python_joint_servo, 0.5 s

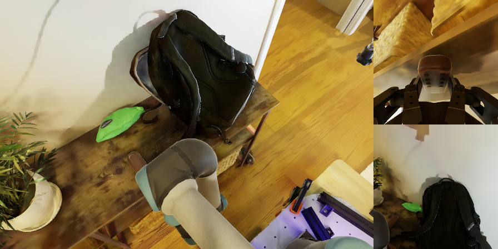R joints -178 15 90 -231 -119 213, 513 29 36, 53 -47 -71, 66 75 -1, 41. Camera 191 240 1226, 38 -31 -87, -63 -78 0
arm.servo_j([-3.114, 0.268, 1.568, -4.034, -2.073, 3.721])
arm.gripper.move(0.041)

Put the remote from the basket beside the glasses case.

arm.servo_j([-3.105, 0.247, 1.611, -4.056, -2.079, 3.732])
arm.gripper.move(0.001)
